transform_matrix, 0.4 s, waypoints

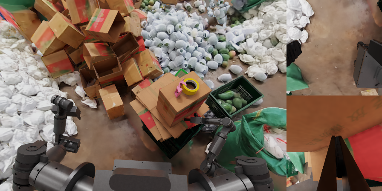R 468 -319 800, 26 72 -65, 28 -70 -66, 0. L 413 544 836, 0 1 -100, 1 -100 -1, 96. Camera -32 -8 2031, 49 2 -87, 6 -100 1
right matrix: 0.924 0.280 0.261 0.468 0.009 -0.697 0.717 -0.319 0.383 -0.660 -0.646 0.800; gripper: 0.000
left matrix: 1.000 0.014 0.000 0.413 0.014 -1.000 0.009 0.544 0.000 -0.009 -1.000 0.836; gripper: 0.096

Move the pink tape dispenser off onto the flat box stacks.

right matrix: 0.924 0.280 0.261 0.468 0.009 -0.697 0.717 -0.325 0.382 -0.660 -0.646 0.799
